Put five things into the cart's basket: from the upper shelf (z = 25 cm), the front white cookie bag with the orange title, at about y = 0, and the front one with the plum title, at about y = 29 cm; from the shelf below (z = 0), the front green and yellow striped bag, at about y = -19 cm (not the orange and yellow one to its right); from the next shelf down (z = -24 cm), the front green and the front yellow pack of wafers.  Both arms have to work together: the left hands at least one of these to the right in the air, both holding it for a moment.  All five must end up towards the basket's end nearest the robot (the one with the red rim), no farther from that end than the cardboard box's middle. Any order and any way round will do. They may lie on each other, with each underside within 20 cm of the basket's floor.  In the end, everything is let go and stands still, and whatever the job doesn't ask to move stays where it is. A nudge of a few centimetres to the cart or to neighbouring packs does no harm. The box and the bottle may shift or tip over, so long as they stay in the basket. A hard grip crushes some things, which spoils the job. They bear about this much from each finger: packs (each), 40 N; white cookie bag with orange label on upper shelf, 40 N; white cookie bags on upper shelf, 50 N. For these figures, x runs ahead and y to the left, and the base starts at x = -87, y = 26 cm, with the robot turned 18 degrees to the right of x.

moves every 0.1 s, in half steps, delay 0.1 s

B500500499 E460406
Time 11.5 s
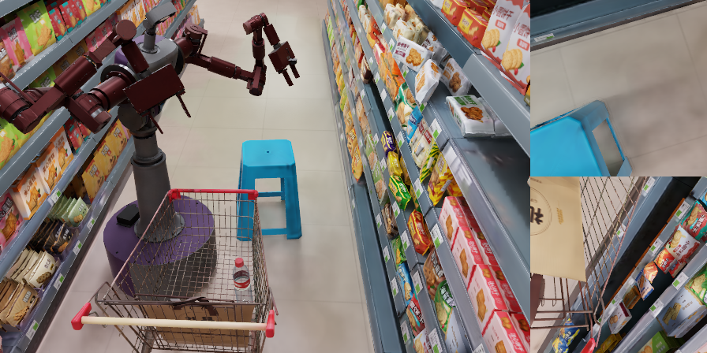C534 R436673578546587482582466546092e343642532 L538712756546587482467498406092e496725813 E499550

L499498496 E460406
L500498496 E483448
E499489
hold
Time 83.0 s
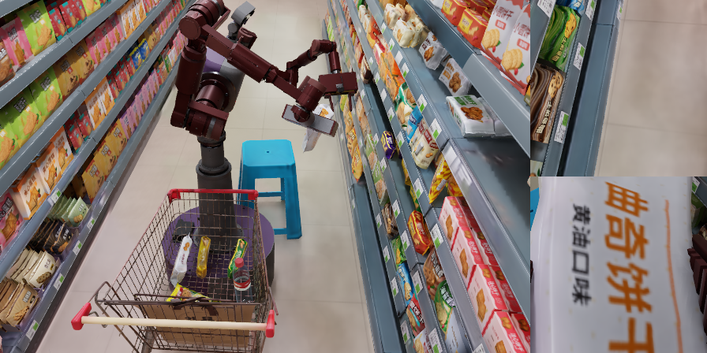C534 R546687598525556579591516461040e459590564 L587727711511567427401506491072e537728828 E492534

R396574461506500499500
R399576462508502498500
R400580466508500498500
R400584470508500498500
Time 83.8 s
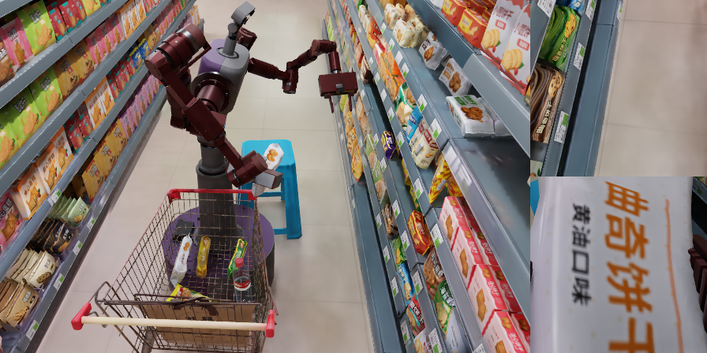C534 R504722584526545585592514464040e443608534 L587727711511567427401506491072e537728828 E492534

R415604496516496496500e505600408
R418608499514496497500
R421610504512496497500
R422610508508494498500
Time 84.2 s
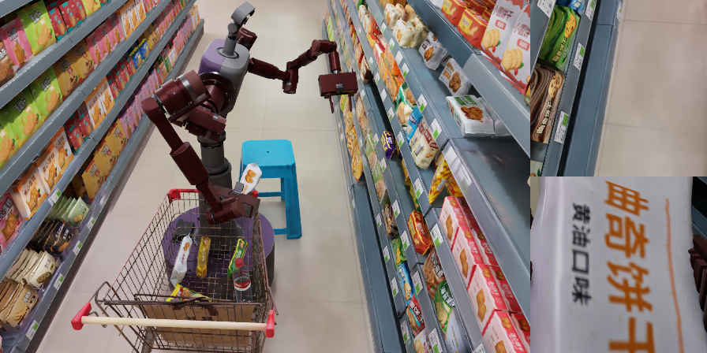C534 R486745583524536590594514469040e442629515 L587727711511567427401506491072e538728828 E492534

R424610510500492500500e483604455
R425612512494492501500e484594467
R429616513491492504500
R434618516487490507500
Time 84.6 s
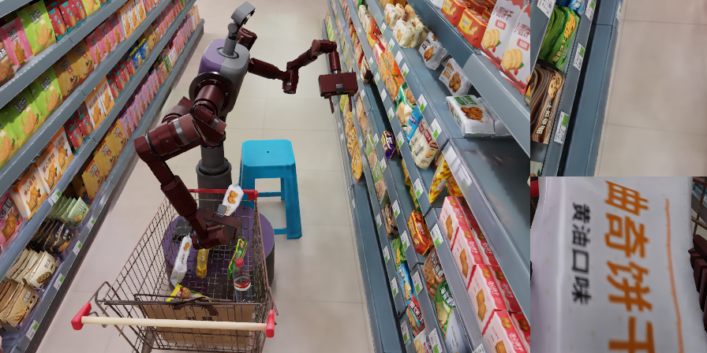C534 R471766584520537591596513474040e437649506 L587727710511567427401506491072e538728828 E492534

R448622523487492507500
R459626528487494505500
R477626532490496502500
R491626533494498499500
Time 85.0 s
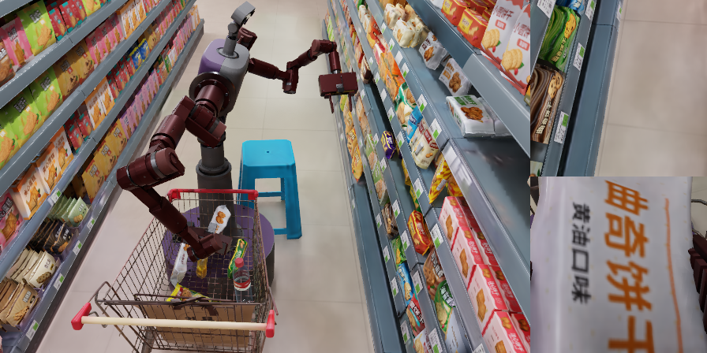C534 R458796588510548587596517479040e421674506 L587727711511567427401506491072e538728828 E492534

R503614530
R505600528e448628547
R506584523e465606543
R505572519
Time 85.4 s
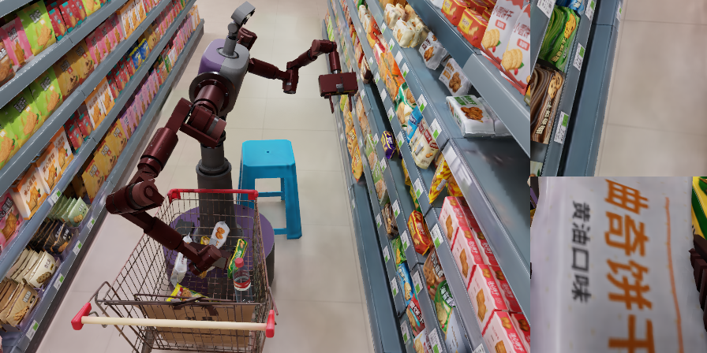C534 R457819594510550586597516480040e407701514 L587727710511567427401506491072e538728828 E492534

R505560513
R503552512
R502528508500498502532
R503506503500498500532
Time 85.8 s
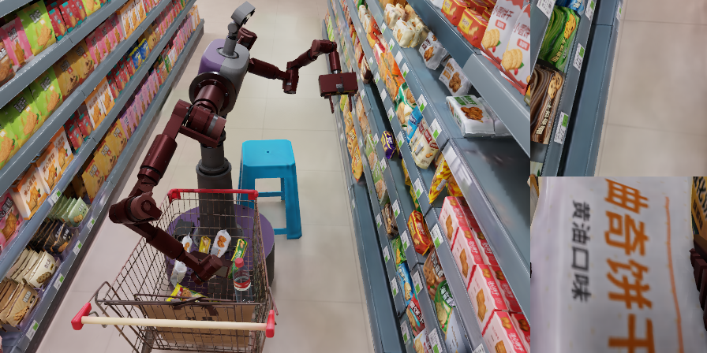C534 R457831596510549586597516480048e404714520 L587727710511567427401506491072e538728828 E492534

R502498501500500500515
hold
hold
hold
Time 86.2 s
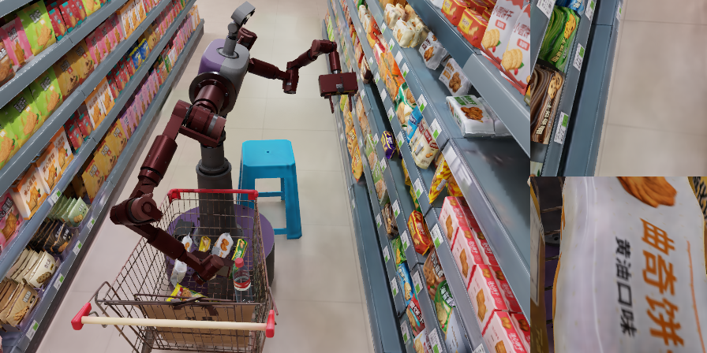C534 R458831597510549587597516480072e404715520 L587727710511567427401506491072e538728828 E492534

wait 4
R500484498
R499466496
R498450492
R498440490
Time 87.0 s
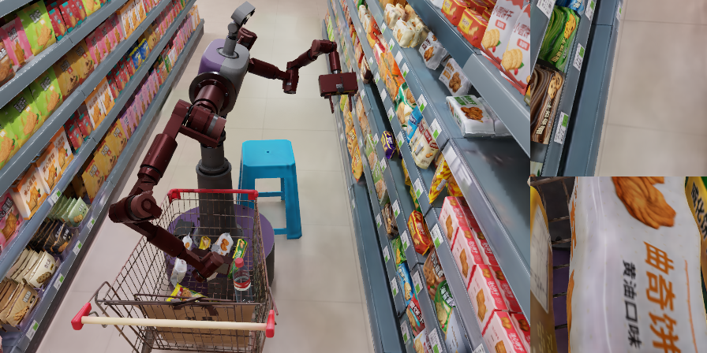C534 R458826596510549587597516480072e405710518 L587727710511567427401506491072e538728828 E492534

R496420484
R496402482
R492388475500498502500
R488380468500496502500
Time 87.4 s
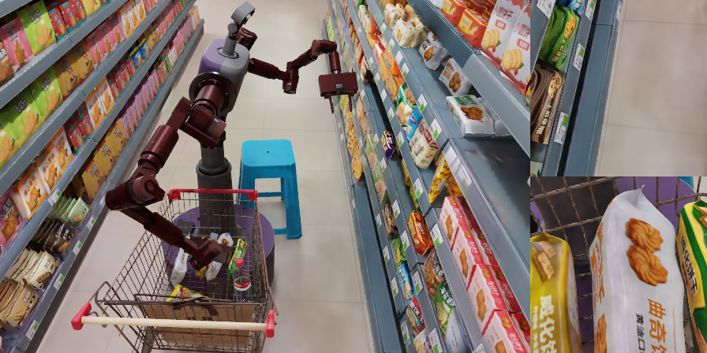C534 R458808593510549587597516480072e411690511 L587727710511567427401506491072e538728828 E492534

R486380460499494504500
R485382456499494506500
R490396457499500502500
R491408461
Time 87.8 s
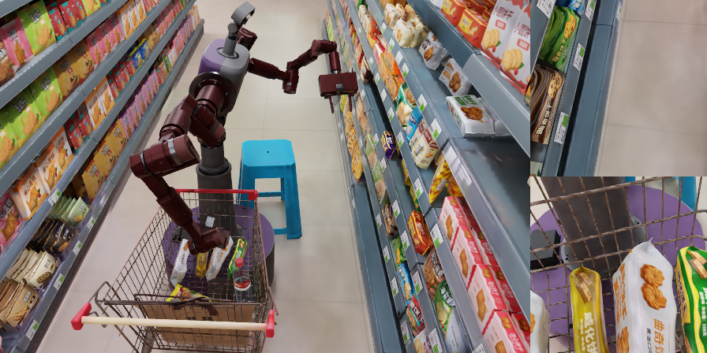C534 R456783585507549587597517483072e435658504 L587727710511567427401506491072e538728828 E492534

R495430470498504499500
R497448478498506499500
R499474488e527472510
R501494496e519494502
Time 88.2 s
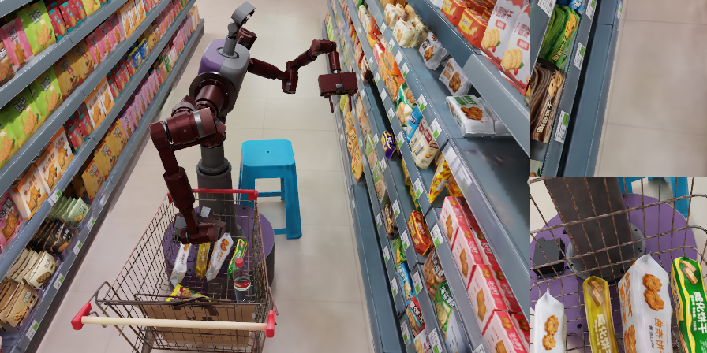C534 R455769580510549586597516480072e447641508 L587727711511567427401506491072e537728828 E492534

hold
hold
hold
hold
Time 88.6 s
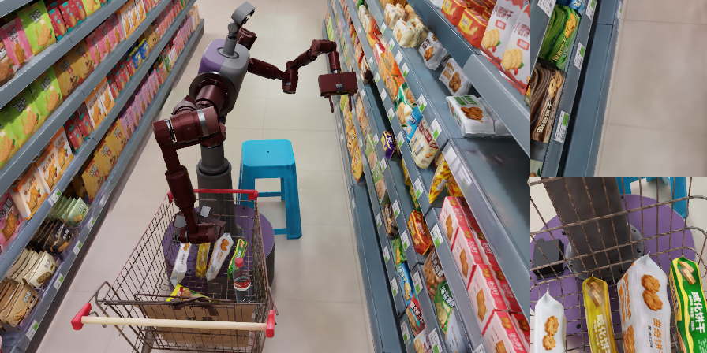C534 R455769580510549586597516480072e449640508 L587727711511567427401506491072e537728828 E492534

hold
hold
hold
hold
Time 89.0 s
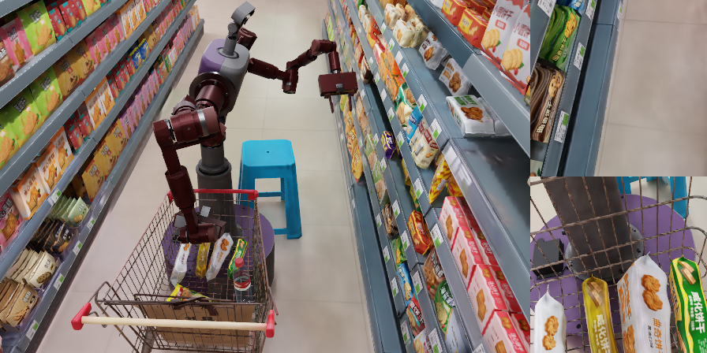C534 R455769580510549586597516480072e449640508 L587727711511567427401506491072e537728828 E492534

hold
hold
hold
hold
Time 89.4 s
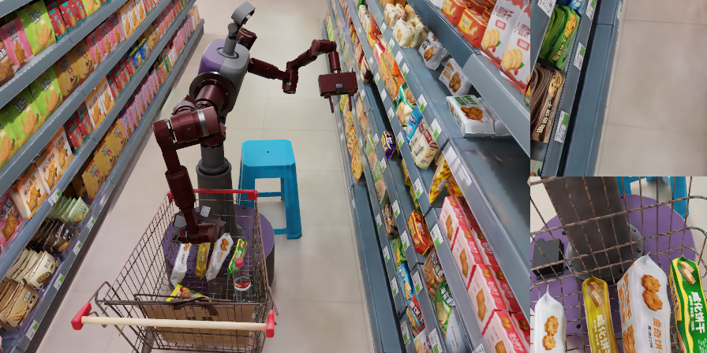C534 R455769580510549586597516480072e449640508 L587727711511567427401506491072e537728828 E492534

hold
hold
hold
hold
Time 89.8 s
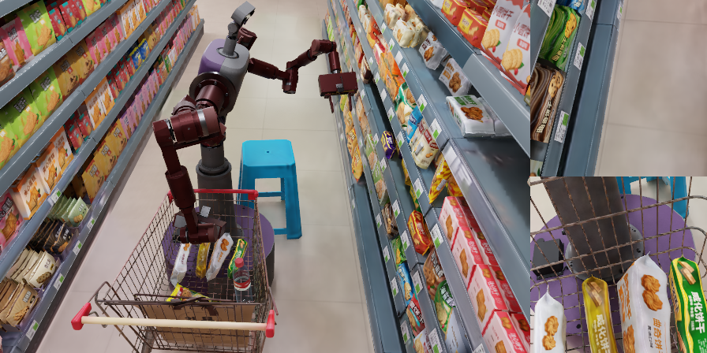C534 R455769580510549586597516480072e449640508 L587727711511567427401506491072e537728828 E492534

done
